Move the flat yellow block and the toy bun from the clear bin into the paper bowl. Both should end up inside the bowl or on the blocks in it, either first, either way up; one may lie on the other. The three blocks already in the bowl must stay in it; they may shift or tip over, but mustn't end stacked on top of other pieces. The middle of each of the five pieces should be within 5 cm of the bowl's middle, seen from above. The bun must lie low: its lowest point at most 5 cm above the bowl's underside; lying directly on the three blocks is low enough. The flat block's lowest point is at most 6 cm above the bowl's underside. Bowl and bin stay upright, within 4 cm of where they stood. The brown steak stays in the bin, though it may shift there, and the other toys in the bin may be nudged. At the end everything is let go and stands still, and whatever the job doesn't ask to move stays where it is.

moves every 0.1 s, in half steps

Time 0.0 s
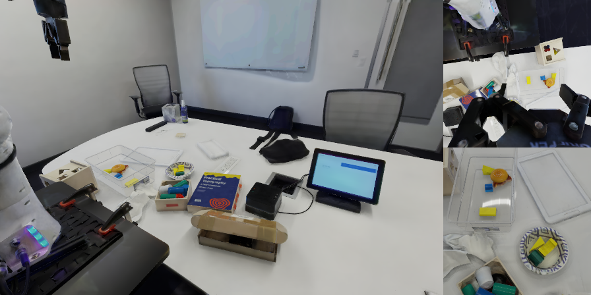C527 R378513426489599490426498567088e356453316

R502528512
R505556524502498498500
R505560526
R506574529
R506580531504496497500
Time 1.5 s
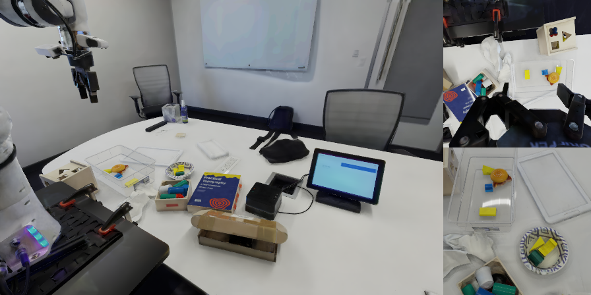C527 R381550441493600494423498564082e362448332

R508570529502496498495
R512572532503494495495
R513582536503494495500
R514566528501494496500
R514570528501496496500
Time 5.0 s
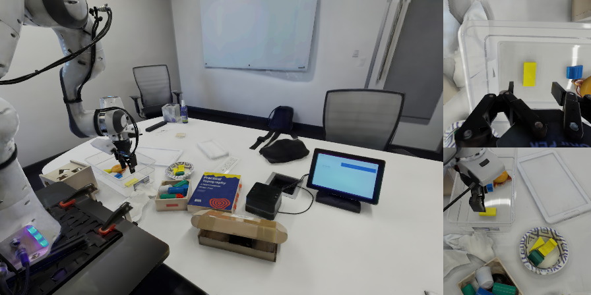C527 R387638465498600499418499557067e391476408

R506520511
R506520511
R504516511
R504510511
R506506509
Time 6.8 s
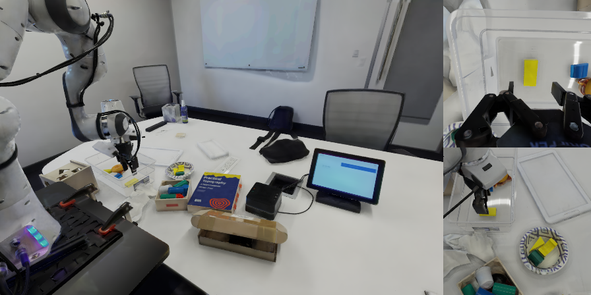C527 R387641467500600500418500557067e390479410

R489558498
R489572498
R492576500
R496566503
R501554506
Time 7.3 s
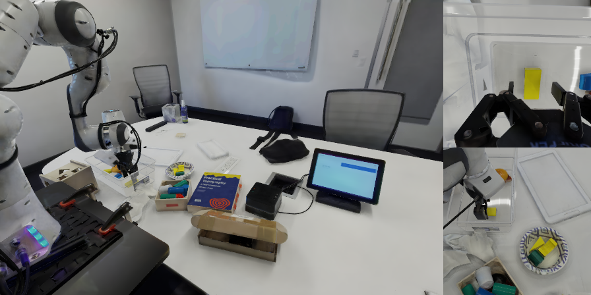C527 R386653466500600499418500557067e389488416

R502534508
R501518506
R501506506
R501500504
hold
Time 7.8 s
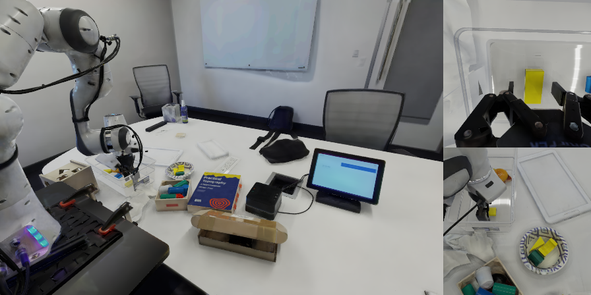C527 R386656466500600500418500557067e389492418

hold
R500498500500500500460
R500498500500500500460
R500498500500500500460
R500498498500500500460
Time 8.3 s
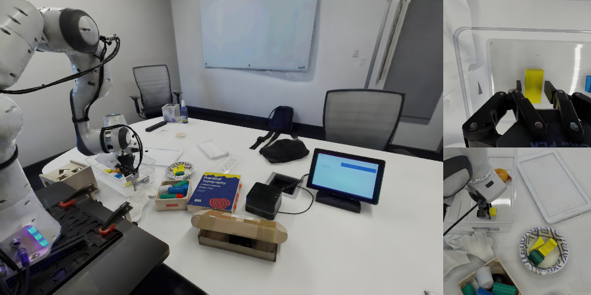C527 R386656467500600500418500557039e389491418

R500498498500500500460
R500498498500500500466
R500498498500500500472
R500498498500500500472
R500498498500500500472
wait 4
R500474498
R500450498500504500490
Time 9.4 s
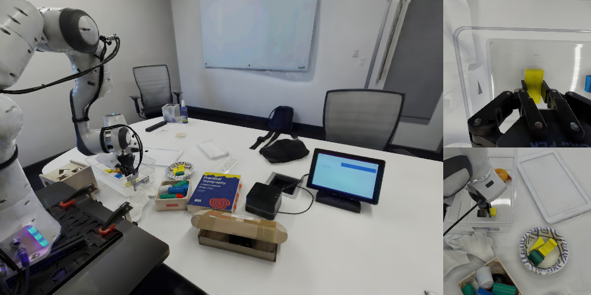C527 R386656467500600500418500557028e388490417

R500404498500508500490
R499366494498510500490
R508340490496514501490
R518326486494516501490
R551338490494522501490
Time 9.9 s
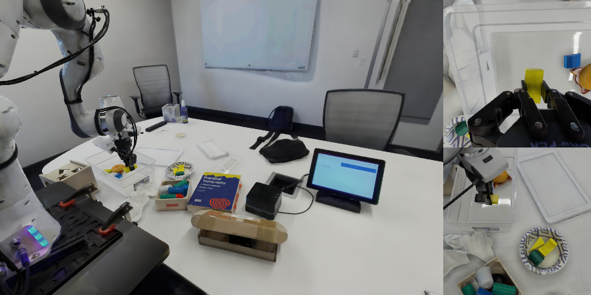C527 R388635471501600502423499563028e389476408

R578356495494528503490
R594398500494528503490
R594438504495526505490
R587466508495522505490
R555484510495514507490
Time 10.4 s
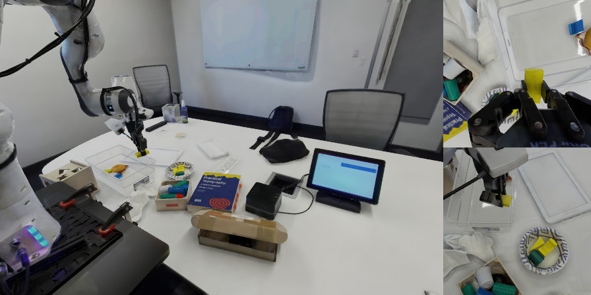C527 R406618472502600502436500576028e393466397

R554492518495514507490
R562498525495514507490
R577502530497516507490
R564506526497512505490
R568510528497512505490
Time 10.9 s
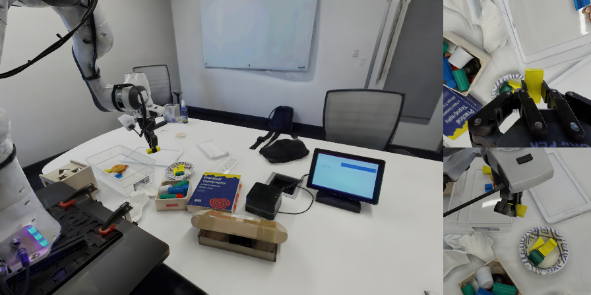C527 R418616476503600502444500583028e397467397

R573512529495514507490
R582512535495518507490
R567510530497514507490
R569514532497514507490
R571518531497516507490
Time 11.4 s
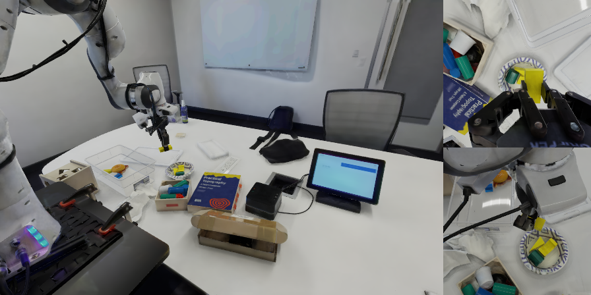C527 R432616480503600501453501588028e402471399

R582520535497518507490
R564520528498514509490
R564536528498516509490
R563548529498518509490
R563556531498520509490
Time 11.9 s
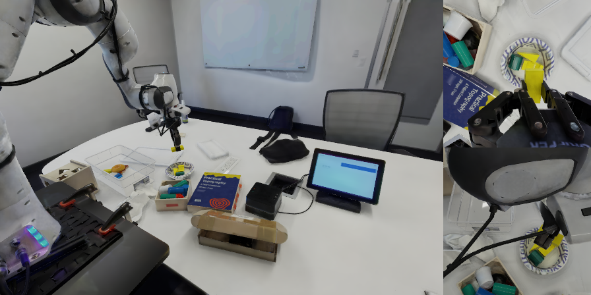C527 R444619483503600501462500592028e406476402

R552552527497518507490
R537556523497514507490
R522554518497510507490
R513550514498508509490
R509546513500506508490
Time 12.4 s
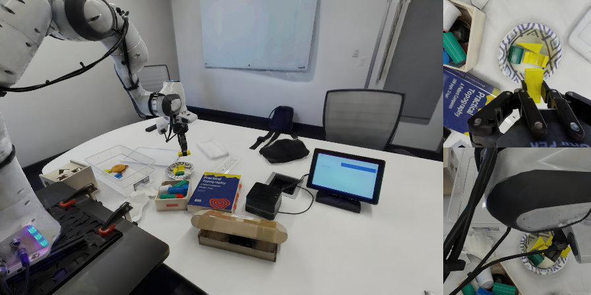C527 R451628486503600500469501595028e410485406

R508538511500506508490
R508534511499506506490
R508530511501506506490
R508530509501504506490
R508530509501504506490
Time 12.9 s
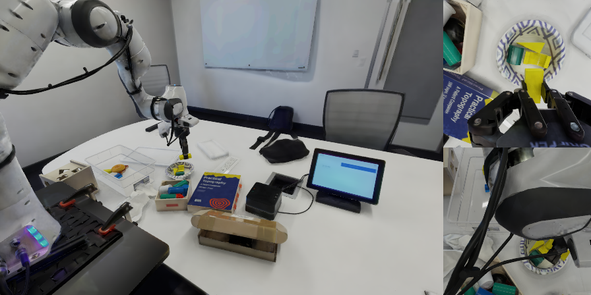C527 R452632486502600499470502596028e411489408

R508526509501504506490
R506522509501504506490
R506516509501504506490
R504512509501504506490
R503510507501504506490
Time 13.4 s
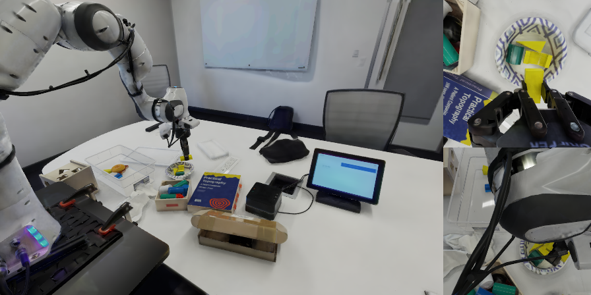C527 R453634487502600499471502596028e412491409

R501510506501504506490
R501510504
R500508502
R498504500
hold
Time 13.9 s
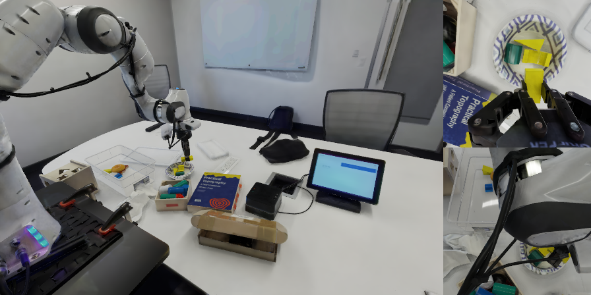C527 R453636487501600500473501596028e412492410

R494498501
R496496501
R498496498
R498498498
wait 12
R484516503
R469532508
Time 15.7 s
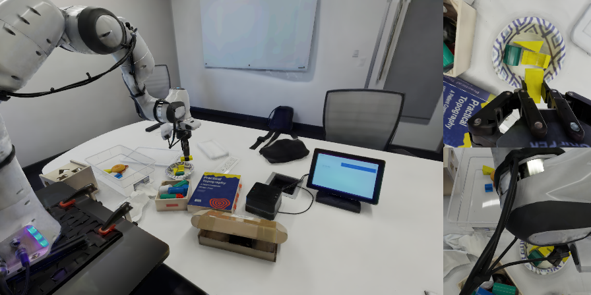C527 R452636488499600499472500596028e413493410

R465550511
R470564514
R485564515
R497560517503502495490
R508552519505502495490
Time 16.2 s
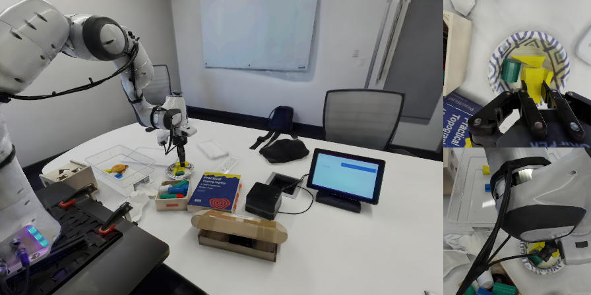C527 R446644486497600497471502596028e412497412

R512546522505504495490
R512534522505504495490
R514524522505504495490
R514516520505502495490
R512512520505502495490
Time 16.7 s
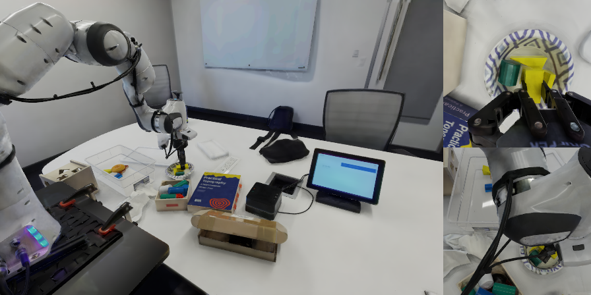C527 R446648487497600498471501596028e413500413

R512512518503502495514
R511512516503502495513
R511512514503502495514
R508510509501502496507
R503506506
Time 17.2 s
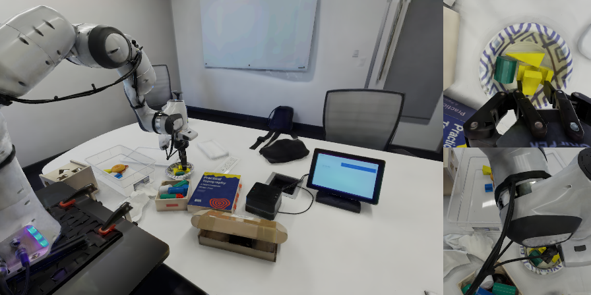C527 R448649489499600500472500596041e413502414

hold
hold
hold
R501498496
R501498496
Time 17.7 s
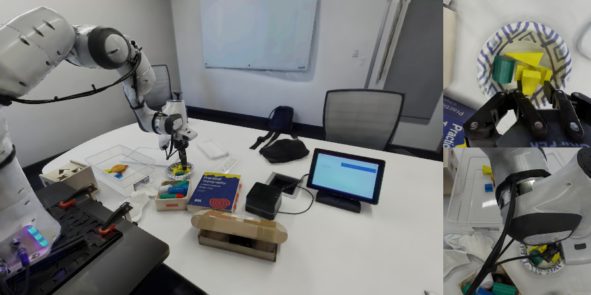C527 R448649490500600500472500596041e412502414

R501498496
R497476496500496500500
R497452496500492500500
R481410497502482500540
R464374493502474500540
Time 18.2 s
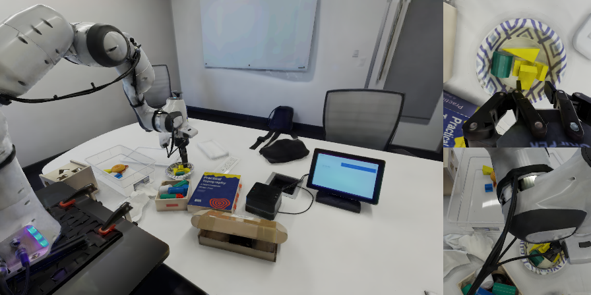C527 R448645492501600502469499595049e411499413

R438370485502462500540
R418380475502454498530
R402408466500448498521
R395432463502446498512
R420456464502460498500
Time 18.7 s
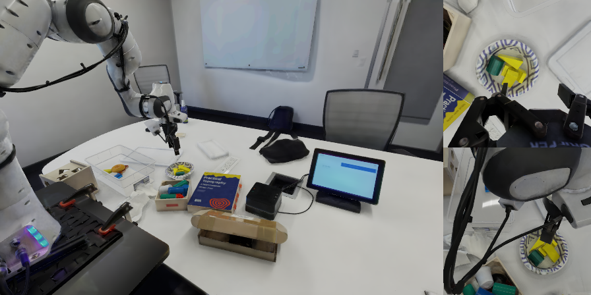C527 R437629493501600504448497586084e406486409

R423472468504460497500
R419478473503458495500
R424482476504462497500
R415480480504460497500
R409478481506458497500
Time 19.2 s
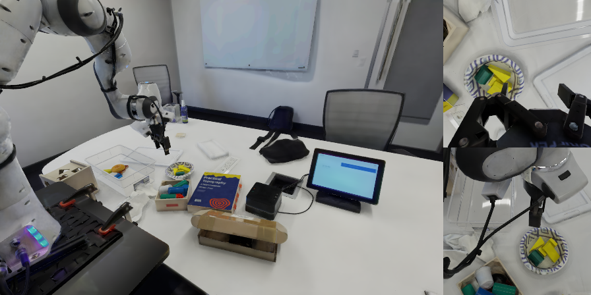C527 R421628492502600507430496571084e402481408

R417478481505460495500
R413478480505460495500
R409478481505458495500
R417478481504460497500
R413478482504458497500
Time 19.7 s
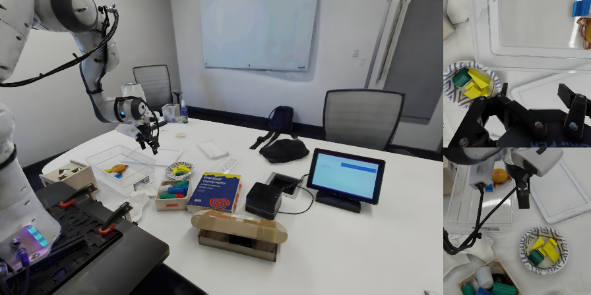C527 R405628492502599510416496554084e396479408

R411478484506456497500
R422480484506460497500
R415480484505460495500
R411480482505458495500
R419478483505460495500
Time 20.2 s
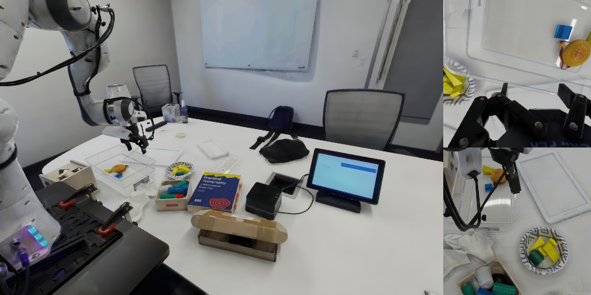C527 R390628492501599513407496535084e392478409

R417480483505458495500
R416480486507456495500
R428482485506462497500
R426488488506458497500
R422494488507452495500
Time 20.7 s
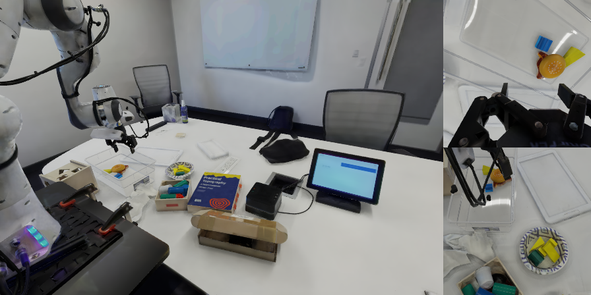C527 R373628492499599516401497511084e386478410

R419510493507450495500
R422524497507452497500
R439530500506462497500
R460538506504470497500
R478540512504478497500
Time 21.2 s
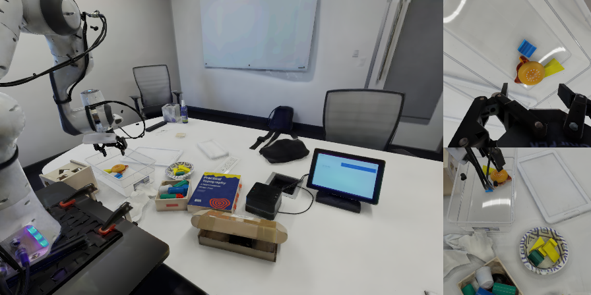C527 R361632490497598518401499489084e381480413

R487536517506482499500
R489534516506484499500
R490528514504486499500
R490524514504488499500
R490518514504488499500
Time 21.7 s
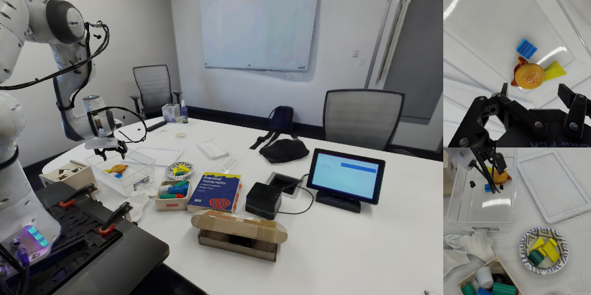C527 R359638492496598519401499484084e380485416

R490518512504488497500
R490518512504488497500
R490514510504490499500
R492508510504490499500
R495504507502492500500
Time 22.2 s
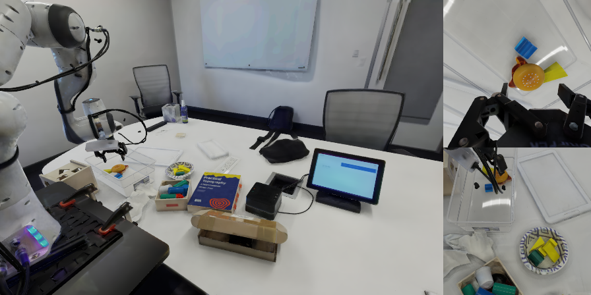C527 R358641492496598519402499482084e379488418

R499500506502492500500
R499498506502492500500
R499498504502492500500
R498498502502494500500
hold
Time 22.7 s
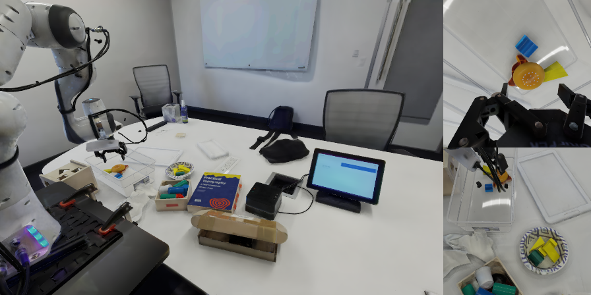C527 R358641493496598520402500479084e379488418

hold
hold
hold
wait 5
R499520504500492500500
R499540506500484500500
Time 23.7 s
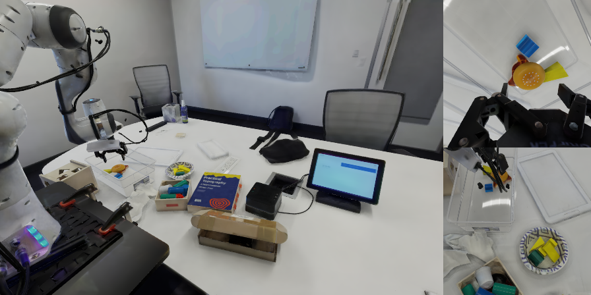C527 R358641493496598520403500476084e379489418

R498556513500486500500
R495566515500492502500
R493560518
R493552518
R496542519
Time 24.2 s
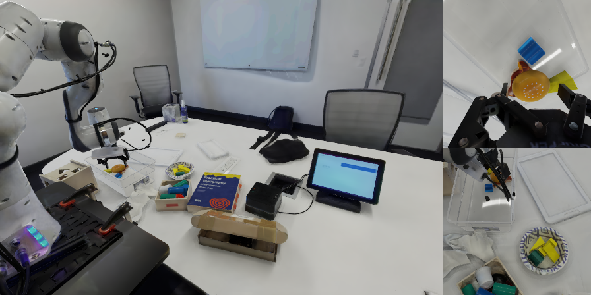C527 R358651494494598519404499472084e380498422

R497534517
R497522515
R498512513
R500506508
R499502506
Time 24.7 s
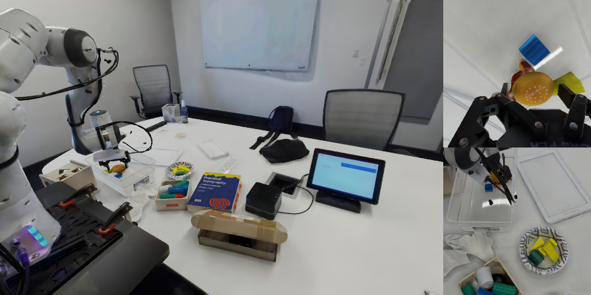C527 R357655496493598520404499472084e380501423

R499502504
R499502504
hold
hold
R500502500500500498460
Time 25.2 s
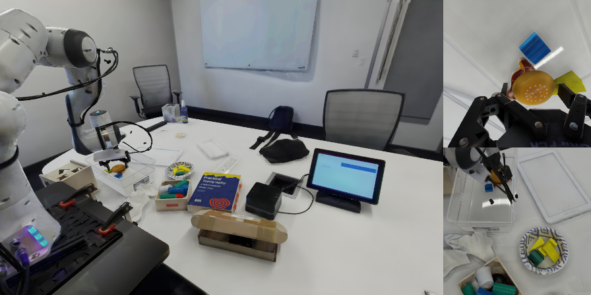C527 R357655496494598520404500472083e380502423

R500502500500500498460
R502502498498500498460
R501504494498500498460
R502504491498500500460
R502504491498500500460
